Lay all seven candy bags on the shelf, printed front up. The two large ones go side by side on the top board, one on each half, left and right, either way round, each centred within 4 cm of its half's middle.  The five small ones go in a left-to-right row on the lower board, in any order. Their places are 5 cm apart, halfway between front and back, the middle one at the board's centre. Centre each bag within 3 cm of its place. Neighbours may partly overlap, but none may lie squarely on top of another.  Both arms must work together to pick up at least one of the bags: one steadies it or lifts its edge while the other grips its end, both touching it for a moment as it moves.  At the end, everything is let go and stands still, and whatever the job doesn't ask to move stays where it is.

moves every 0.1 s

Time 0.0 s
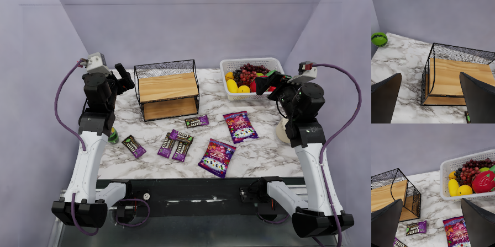C559 R575642379487505599595530511086 L434644385488514598595474516086

L502510494498497500500
L504519489496494500500
L507539476492489501500
L507551466490483501500
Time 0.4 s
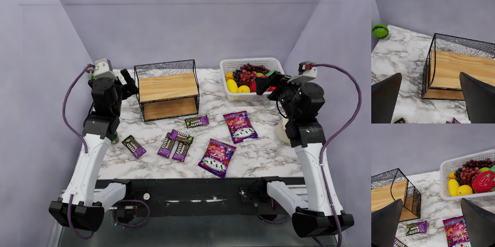C559 R575642379487505599595530511086 L437652381485520597595476520086

L504564457488477502500
L500570453487473503500
L494575453488470504495
L489578453489468505495
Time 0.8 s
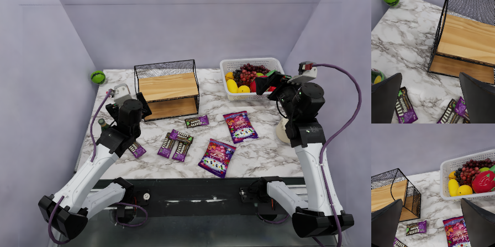C559 R575642379487505599595530511086 L444674368470533590591483537083

L485574456492469506492
L482569459494471507500
L480565464496474508495
L480562466498477508500
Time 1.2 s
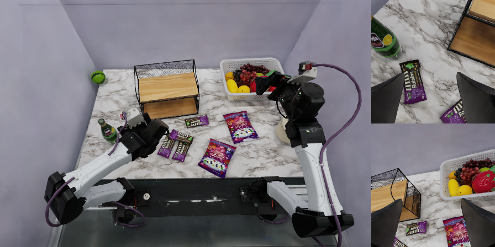C559 R575642379487505599595530511086 L445698356450540577582494557076

L479557469500481508500
L481553471502483507500
L483546479504487505500
L487541486505491504500
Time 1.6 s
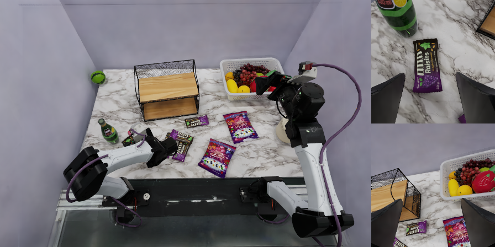C559 R575642379487505599595530511086 L442718348437540566573503568076

L490529493506494502500
L494521499506497501500
L498509502506499500500
L498501503505500501500
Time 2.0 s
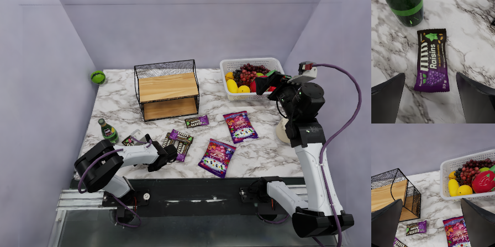C559 R575642379487505599595530511086 L440726347434539564570500571076

L498496502504501502500
L497495502503501504500
L495494501502501505500
L495494500501501505500
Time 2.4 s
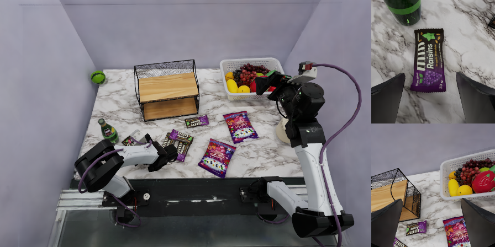C559 R575642379487505599595530511086 L441726347435539565570497572076

L495494500501501505500
L495496499500501505500
L496497498499501504500
L497498498
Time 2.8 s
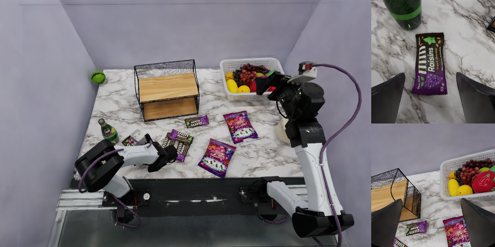C559 R575642379487505599595530511086 L440725347434536566571499571076

L498499499
hold
hold
hold
L497513504
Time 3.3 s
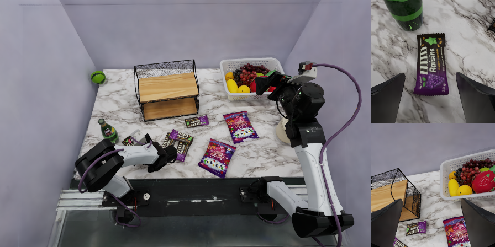C559 R575642379487505599595530511086 L440725347434536566571500571076

L495525509500499499500
L498532509
L503531509502499497500
L508524509503500496500
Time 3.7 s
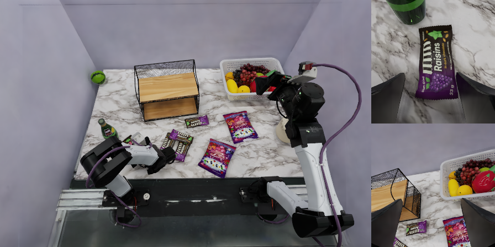C559 R575642379487505599595530511086 L437733347433536565570504571076

L507518508504500496500
L507514506504499496500
L507512504504499497500
L507514500502499496500
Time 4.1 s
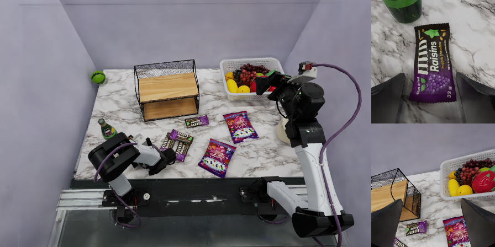C559 R575642379487505599595530511086 L437736349432531567571503570076

L508516497500499494500
L509518496498498492495
L509519494497498492495
L508519494496498492491
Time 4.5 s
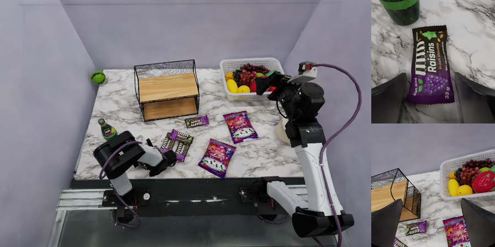C559 R575642379487505599595530511086 L438736349433527569572500570070

L507519493494497492491
L507519492493497492491
L506519491492497493491
L505519492492497493491
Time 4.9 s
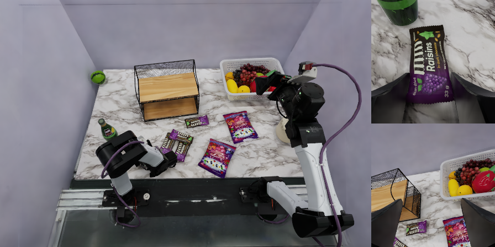C559 R575642379487505599595530511086 L438736350434525570572499569059

L505518492491497492491
L505517492491496492491
L504517492491496492491
L503508494491496492491
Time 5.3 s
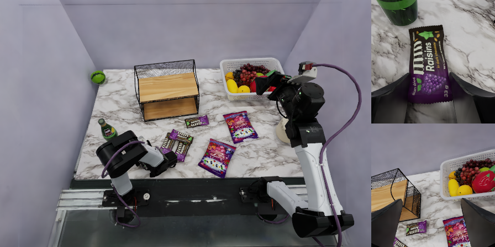C559 R575642379487505599595530511086 L438736350434525570573499569055

L501499497491496492495
L501487498491497492495
L500477501493497494495
L500475501494498497491
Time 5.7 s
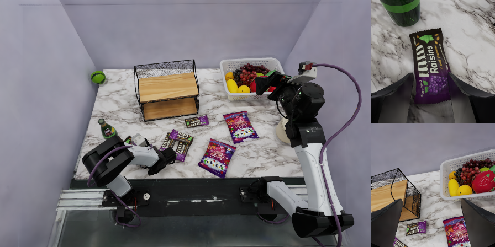C559 R575642379487505599595530511086 L438731349434532568571497570049

L502479501495499498491
L502488501495499499491
L502495500496498498491
L500500500500500500494
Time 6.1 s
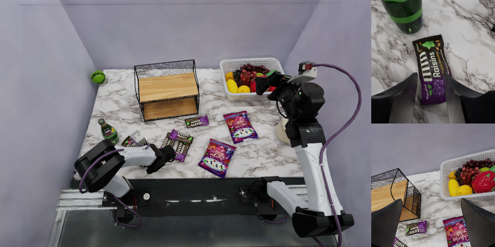C559 R575642379487505599595530511086 L437727349434532568572501570037

L500500500500500500500
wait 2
R489505499498498498500 L507501494500502494500
R477510498496495497500 L512502487499504489500
R455521496493490493500 L523501473496508480500
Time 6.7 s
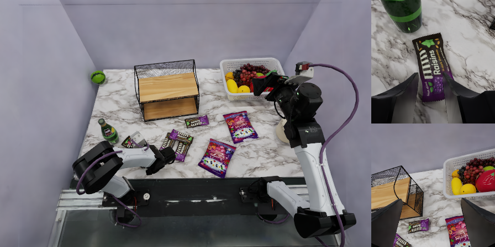C559 R570643379482506598594530515086 L439727347437534570574498567035

R441529494490488489500 L532502461493510471500
R431538492488487486500 L534492450488512466500
R429544493486488484500 L530484443483511465500
R430544492487489482500 L513467443478509470500
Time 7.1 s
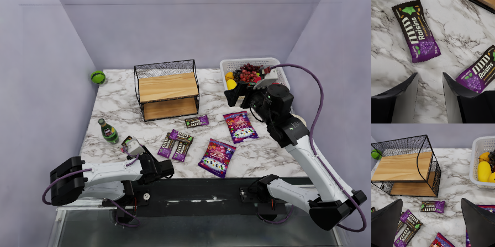C559 R544655375463521590592523533086 L451722335466554578582475552035

R432540492489490482500 L501452446474507476500
R431532491491490484500 L482447453471504485500
R431523490494490486500 L467450456469504493500
R429520490495490487500 L460464464469504502500
